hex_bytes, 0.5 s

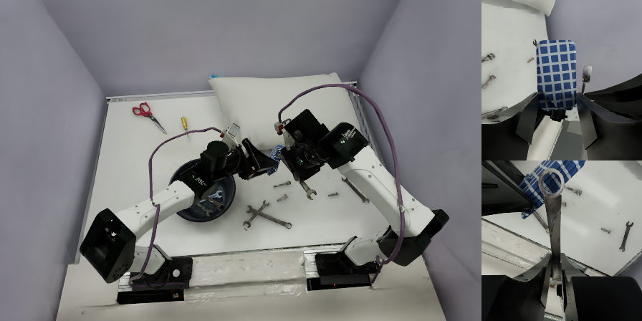R 158 707 331, -20 93 30, 83 0 56, 13. L 78 738 378, 84 28 47, 35 -94 -6, 52. Camera 969, -1 88 47, 100 1 0

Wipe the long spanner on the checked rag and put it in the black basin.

804800801800800800FFF4868B183978860D88FDCE
